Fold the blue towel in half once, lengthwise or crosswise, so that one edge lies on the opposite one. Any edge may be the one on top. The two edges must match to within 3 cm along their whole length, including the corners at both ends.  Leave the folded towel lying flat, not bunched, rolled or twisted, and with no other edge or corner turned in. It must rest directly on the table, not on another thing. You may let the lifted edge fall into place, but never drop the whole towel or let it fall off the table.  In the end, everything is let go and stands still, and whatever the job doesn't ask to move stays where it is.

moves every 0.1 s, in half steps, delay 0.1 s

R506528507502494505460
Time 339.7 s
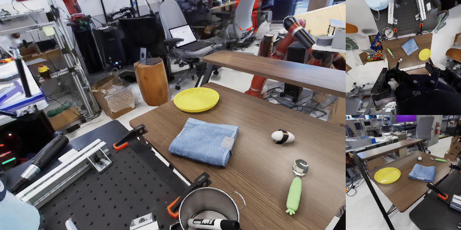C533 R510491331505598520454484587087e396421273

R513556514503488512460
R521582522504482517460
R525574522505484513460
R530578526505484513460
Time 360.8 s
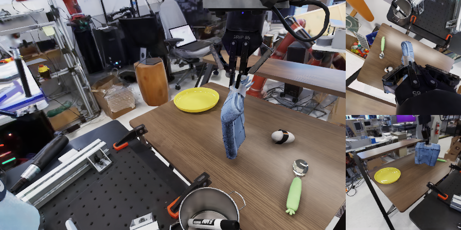C533 R528558356481596481412492548009e449431323

hold
hold
hold
hold
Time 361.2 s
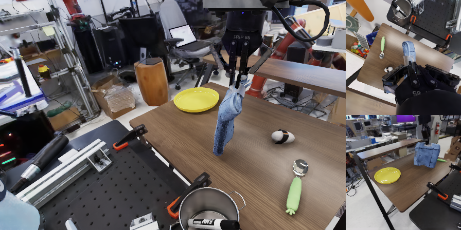C533 R528558356481596481412492548009e449431323

hold
hold
hold
hold
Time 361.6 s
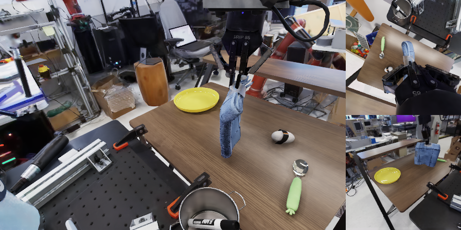C533 R528558356481596481412492548009e449431323

hold
hold
hold
hold
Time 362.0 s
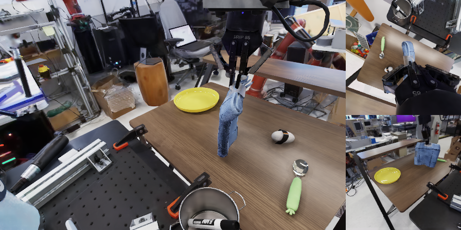C533 R528558356481596481412492548009e449431323

hold
hold
hold
hold
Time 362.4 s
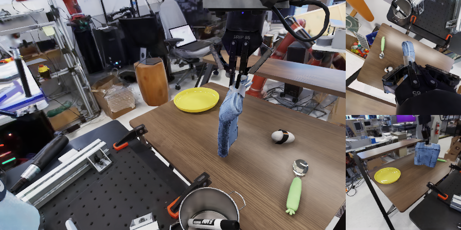C533 R528559356480596481412492547009e449431323

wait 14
R483514510
R464528522
R446542535
R436552548
R432556556
R432558558502506496492
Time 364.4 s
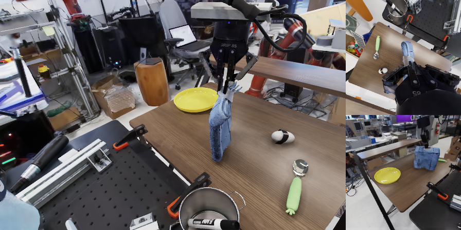C533 R519564361479596479411491545009e448431324

R444552550502506496492
R450552546502508496492
R458554543502508496492
R463554541502508496492
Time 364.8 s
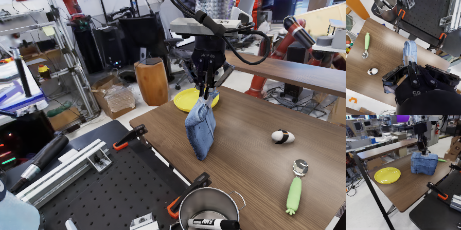C533 R509570367479596479411491545009e446432327

R470550535502506496492
R478548530502506496492
R485544524502508496492
R490540522502508496492
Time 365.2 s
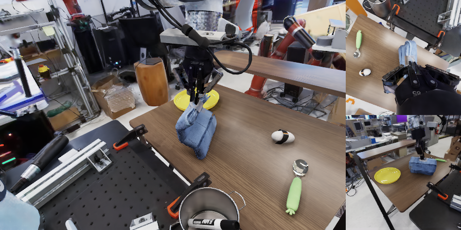C533 R504574370479596479411491545009e446433329

R493538521502508496492
R494536519502506496492
R494534519502506496492
R494534519502506496492
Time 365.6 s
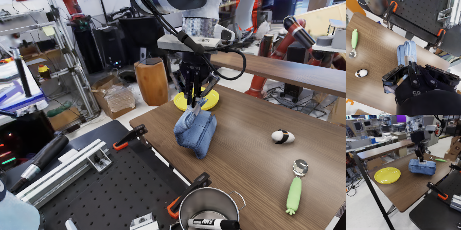C533 R502577371479596479411491545009e446433330

R494532519502508496492
R497528516502508496492
R500524515502508496492
R503520514502506496492
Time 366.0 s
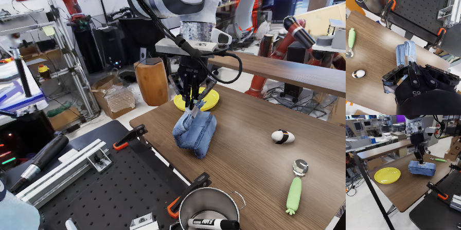C533 R501579372479596479411491545009e446434331

R505518513502506496492
R505518513502506496492
R505518513502506496492
R504516511502506496492
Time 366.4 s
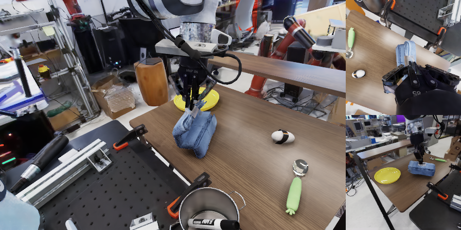C533 R501580372480596480412491546009e446434332

R501512507
R502508505
hold
hold
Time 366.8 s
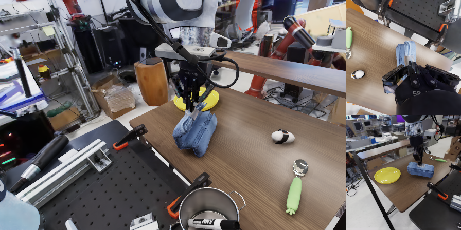C533 R501582373481596480413492548009e446435333

R502496501
R502496501
R502496501
R502496501
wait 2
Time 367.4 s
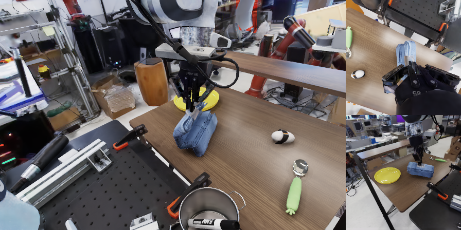C533 R502582373481596481413492548009e446435333

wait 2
R484498506500500504492
R473500512502500505492
R464500517503500508492
R466500514503498508492
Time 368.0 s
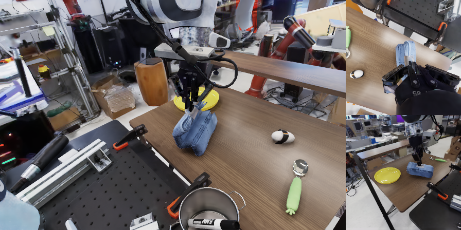C533 R500582375480596482413491548009e446435333

R468500508501498507492
R471500503501498507492
R471502501501498507492
R471502501501498507492
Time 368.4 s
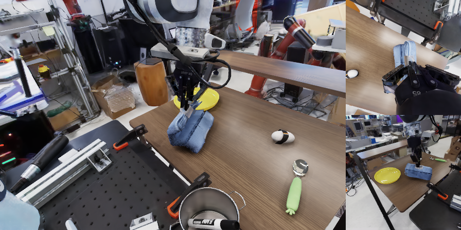C533 R497582378478596483413489548009e446435333

R470502500501498509492
R470502500501498509492
R476502496501498507492
R483502495502498505492
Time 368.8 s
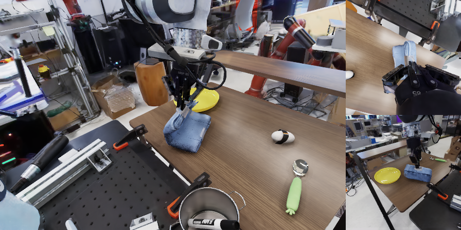C533 R494582379476596484414487549009e446435334

R486502492
R489502491
R489500491
R491500492500496504492
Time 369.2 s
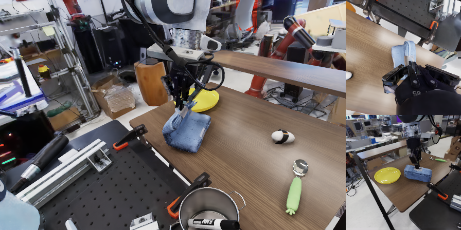C533 R493583379476596484414486549009e446435334

R492500492
R494498493
R495498496
R497496497
